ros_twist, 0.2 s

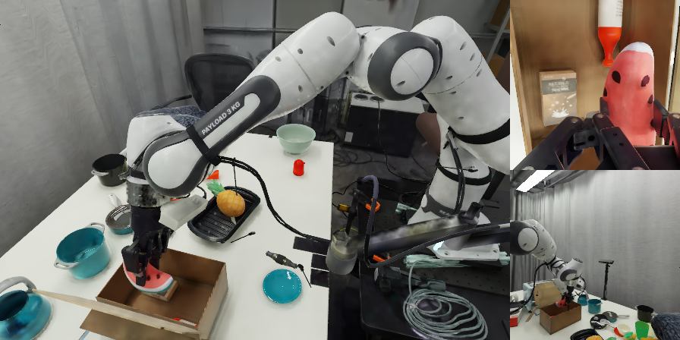R 674 372 129, -1 42 -91, 4 91 42, 43. Camera 352 686 686, 20 -79 -58, -97 -25 0

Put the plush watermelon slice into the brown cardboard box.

twist: {linear: {x: 0.006, y: 0.017, z: -0.105}, angular: {x: 0.00, y: 0.00, z: 0.00}}
gripper: {position: 0.003}
